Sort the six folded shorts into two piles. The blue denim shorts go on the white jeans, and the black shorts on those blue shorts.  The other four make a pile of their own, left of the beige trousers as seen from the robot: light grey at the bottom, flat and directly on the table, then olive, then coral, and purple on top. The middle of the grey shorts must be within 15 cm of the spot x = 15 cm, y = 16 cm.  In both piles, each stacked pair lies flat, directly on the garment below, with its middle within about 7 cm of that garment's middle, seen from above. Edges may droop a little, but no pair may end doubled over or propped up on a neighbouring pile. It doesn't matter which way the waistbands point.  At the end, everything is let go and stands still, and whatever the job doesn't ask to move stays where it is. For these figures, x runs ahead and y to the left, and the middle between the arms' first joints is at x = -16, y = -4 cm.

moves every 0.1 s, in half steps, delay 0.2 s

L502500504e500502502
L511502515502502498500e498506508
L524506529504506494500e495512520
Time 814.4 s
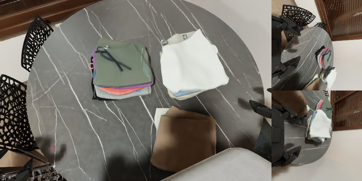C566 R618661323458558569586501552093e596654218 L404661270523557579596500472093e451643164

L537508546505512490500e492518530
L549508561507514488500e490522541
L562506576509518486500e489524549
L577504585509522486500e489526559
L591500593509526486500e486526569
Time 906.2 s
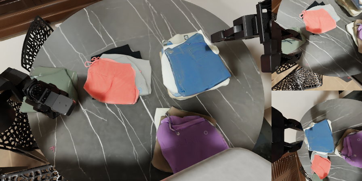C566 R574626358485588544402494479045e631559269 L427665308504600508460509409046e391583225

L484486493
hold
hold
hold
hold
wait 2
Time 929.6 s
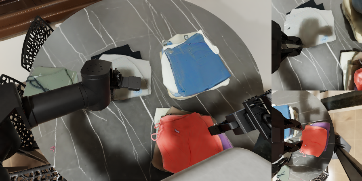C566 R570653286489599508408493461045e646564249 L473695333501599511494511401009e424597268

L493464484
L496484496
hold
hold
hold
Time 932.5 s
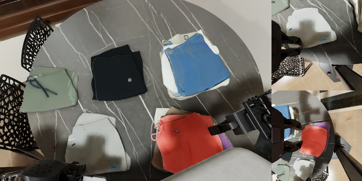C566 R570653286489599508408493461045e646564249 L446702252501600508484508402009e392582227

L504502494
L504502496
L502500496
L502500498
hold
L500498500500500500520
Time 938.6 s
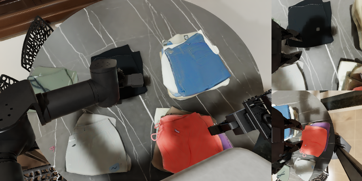C566 R570653286489599508408493461045e646564249 L474702335499600510511510401046e431600271

L500506502
L500506502
L500506504
L500508504
L500506504
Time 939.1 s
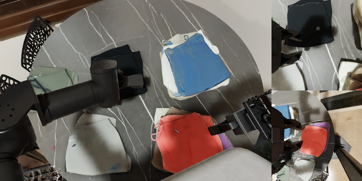C566 R570653286489599508408493461045e646564249 L474703334499600509511509401046e432601271

L500506502
L500508502
L500508502
L500506502
L500500500
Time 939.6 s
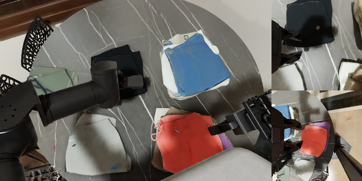C566 R570653286489599508408493461045e646564249 L474705335499600509511509401046e432602271

hold
hold
hold
hold
L498498502500500500460
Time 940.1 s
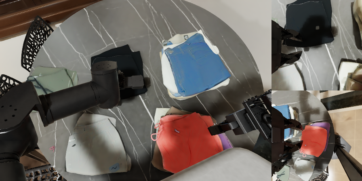C566 R570653286489599508408493461045e646564249 L475705335499600510511510401046e432602271

L498496502500500500460
L498498498500500500463
L498502494498500500482
L498498500500500500492
L498498500500500500492
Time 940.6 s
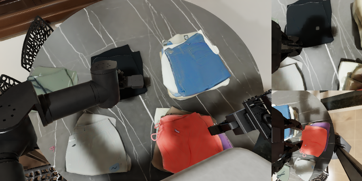C566 R570653286489599508408493461045e646564249 L475704335500600510511510401010e432601271

L498498500500500500492
L498502500
L498506502
L498508502
L500500500
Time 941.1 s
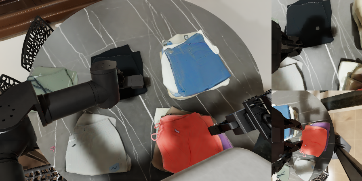C566 R570653286489599508408493461045e646564249 L475704335500600510511510401010e432601271

hold
hold
hold
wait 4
L470482492500514500492
L439462484500530500492
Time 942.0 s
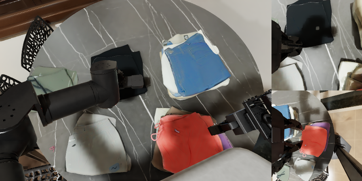C566 R570653286489599508408493461045e646564249 L475704335500600510511510401010e431601271

L435474484498526500492
L453496487500516500492
L469506490500512500492
L471504490500512500492
L471504490500514500492
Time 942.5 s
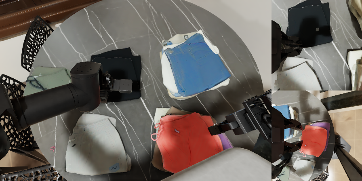C566 R570653286489599508408493461045e646564249 L464700332502600510493510401009e421595266

L473504490498512500492
L484502493498506500520
L494498496498500500520
L498490498500500500535
L500484500500500500525
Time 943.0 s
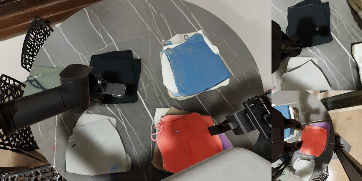C566 R570653286489599508408493461045e646564249 L459701330503600509485510402016e416594263

L490484497500500500516
L480486495500500500506
L472486492
L474486492
L474486492
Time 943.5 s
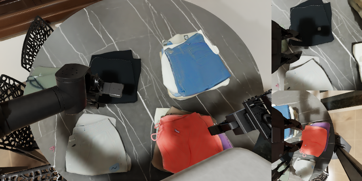C566 R570653286489599508408493461045e646564249 L456698329502600509485509402046e414592261

L475488490
L476488493
L476488493
L476488493
L475488490
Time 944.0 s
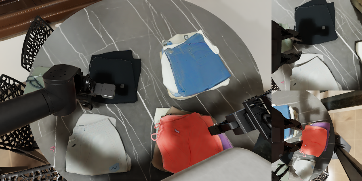C566 R570653286489599508408493461045e646564249 L450696327502600509485509402046e409590257

L475488490
L474486492
L472486492
L476488493
L477488491
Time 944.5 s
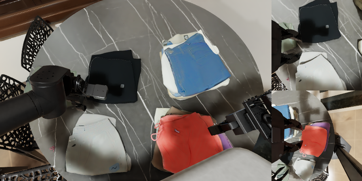C566 R570653286489599508408493461045e646564249 L443693325502600509485509402046e405588253

L477488491
L474486492
L474486492
L474486492
L473488490
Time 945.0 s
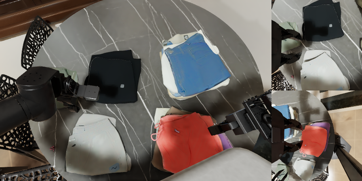C566 R570653286489599508408493461045e646564249 L437691323502600509485509402046e402586248

L476488493
L476488493
L476488493
L475488490
L475488490
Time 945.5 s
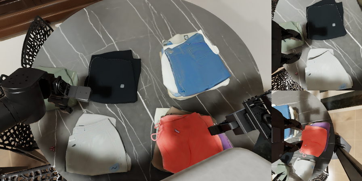C566 R570653286489599508408493461045e646564249 L430688321502600509485509402046e399585243

L474486492
L474486492
L474488492
L474488492
L472488492
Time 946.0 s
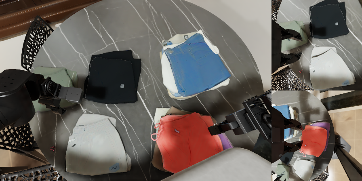C566 R570653286489599508408493461045e646564249 L424685319502600509485509402046e396584238

L472488492
L472488492
L472488492
L472488492
L474488492
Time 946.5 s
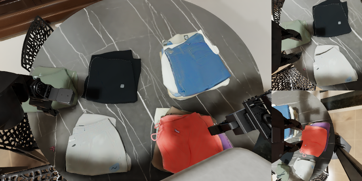C566 R570653286489599508408493461045e646564249 L418683317502600509485509402046e394583234

L484490495
L486492497
L486492497
L482492495
L484492495
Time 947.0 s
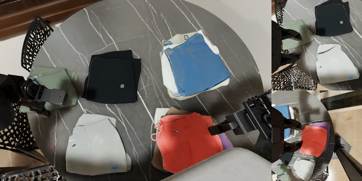C566 R570653286489599508408493461045e646564249 L413681315502600509485509402046e393583230

L484492497
L486492497
L488494497
L490494497
L490494497
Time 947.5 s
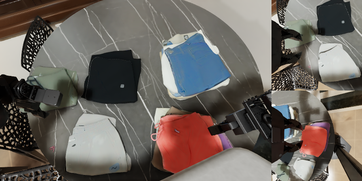C566 R570653286489599508408493461045e646564249 L410680314502600509485509402046e392583228

L490494499
L492494500
L492494500
L492494498
L492494498
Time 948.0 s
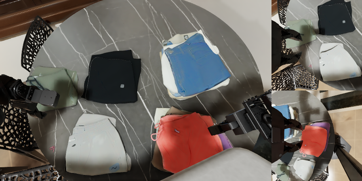C566 R570653286489599508408493461045e646564249 L408679313502600509485509402046e392583227

L492494500
L492494500
L492494500
L492494500
L492494500
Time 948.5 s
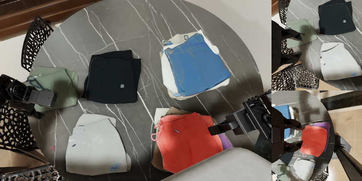C566 R570653286489599508408493461045e646564249 L406679313502600509485509402046e391583226

L494494500
L498494502
L500494502
L500496502
L500496502
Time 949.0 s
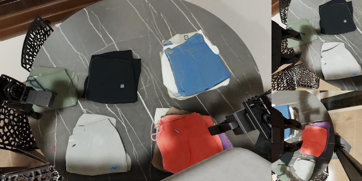C566 R570653286489599508408493461045e646564249 L405678312502600509485509402046e391583225

hold
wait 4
R501498510500502500500e498496504
R502496540504510496500e487480519
R495492580510518493500e467462542
R483488613515524489500e448450565
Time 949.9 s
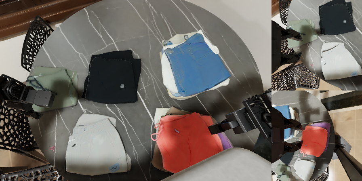C566 R570653287489599508408493461045e645564249 L405678312502600509485509402046e391583225

R464484636519526489500e427448582
R435484648521524491500e408456595
R399484646522520497500e392470600
R366488630522518503500e382486595
R342494605519514509500e379502587
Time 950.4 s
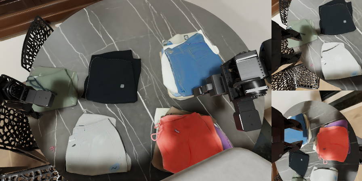C566 R560648320501597526402505483045e628552268 L405678312502600509485509402046e391583225

R333500574515512515500e384516573
R345504547511510517500e399524556
R374506523505506514500e420524539
R421506507502502508500e451518523
R468504502e479510509
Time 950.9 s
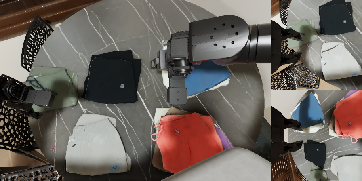C566 R523646343496591541400497496045e601553286 L405678312502600509485509402046e391583225

R494504502
hold
hold
hold
hold
